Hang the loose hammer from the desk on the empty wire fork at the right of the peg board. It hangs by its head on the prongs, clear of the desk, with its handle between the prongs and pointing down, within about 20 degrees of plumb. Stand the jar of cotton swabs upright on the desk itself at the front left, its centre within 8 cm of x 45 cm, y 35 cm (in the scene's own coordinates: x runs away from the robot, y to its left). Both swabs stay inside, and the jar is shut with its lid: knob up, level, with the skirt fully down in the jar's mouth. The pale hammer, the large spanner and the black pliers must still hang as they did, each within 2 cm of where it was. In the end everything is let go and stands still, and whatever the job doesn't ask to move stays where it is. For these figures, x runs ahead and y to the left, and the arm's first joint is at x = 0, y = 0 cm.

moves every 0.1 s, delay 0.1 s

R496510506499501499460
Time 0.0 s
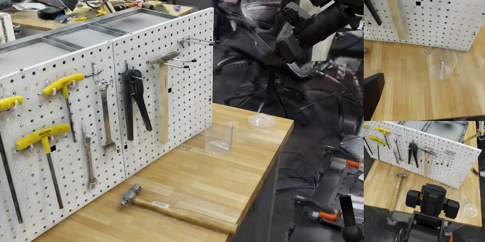C529 R557593502436566538552502585087

R493520513499502498460
R487538523497504495475
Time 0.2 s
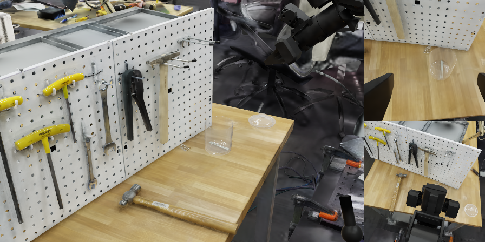C529 R555597504437568538553502585049

R483548530496505494500
R482556535495506493509
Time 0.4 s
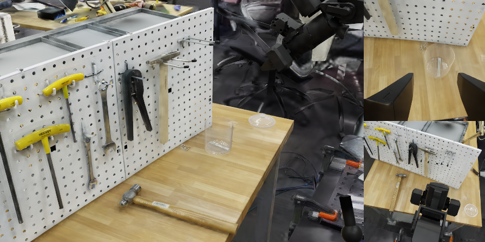C529 R552607510442572538556501583049

R480558535495505493500
R480557535496505493500
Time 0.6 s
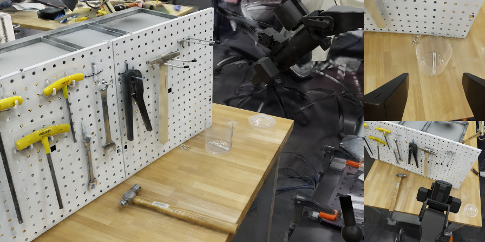C529 R549619517447576538559501581045

R480557535496505494500
R483548531496504495500
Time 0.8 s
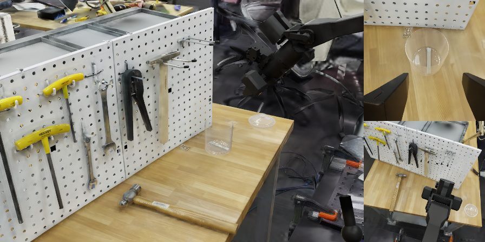C529 R545631523453580538562500579045

R486541527496503495500
R490527518498502497500
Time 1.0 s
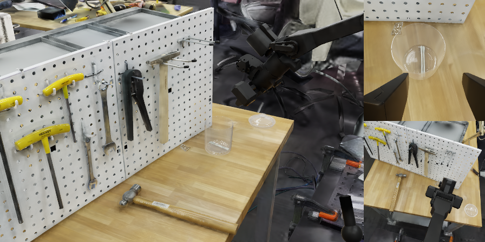C529 R542640529457583536564500577045

R492517513499501498500
R495508506
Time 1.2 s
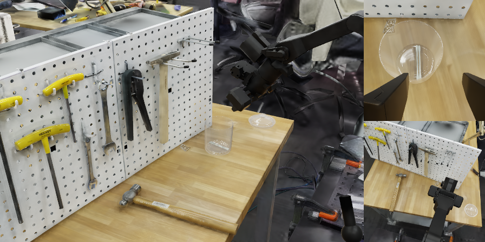C529 R541644531458584536564500577045

R497501502
hold
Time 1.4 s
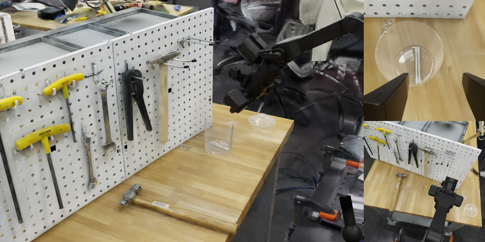C529 R540645532459584535565500576045

hold
R498498500
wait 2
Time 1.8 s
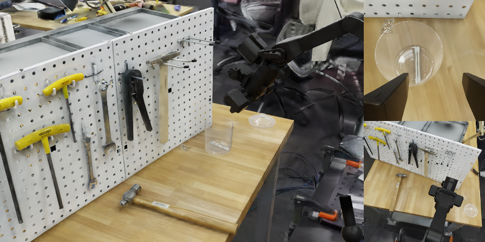C529 R540645531458584535565500576045

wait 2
R497507506499501499500
R493513513498501498500
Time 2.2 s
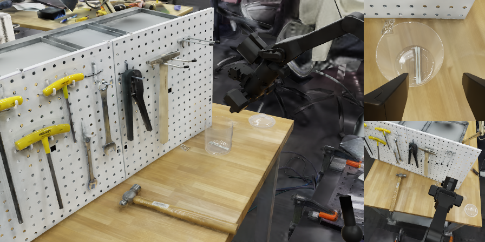C529 R540645532459584535565500576045

R488522519498500497500
R486529522497500496500
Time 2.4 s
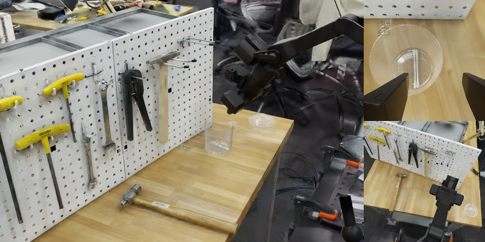C529 R538650536461585534565500576045

R487528518498499498500
R491526511
